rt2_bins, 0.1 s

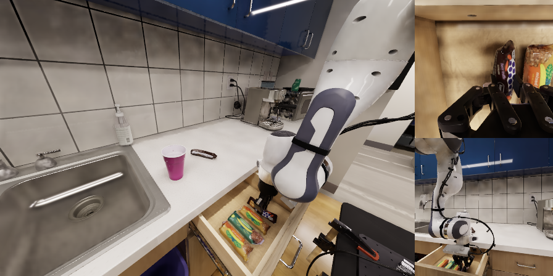R 416 -48 59, -2 0 -100, 4 100 0, 30. Camera 313 381 553, 65 -63 -42, -68 -73 3

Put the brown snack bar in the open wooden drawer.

0 128 128 128 128 128 128 255
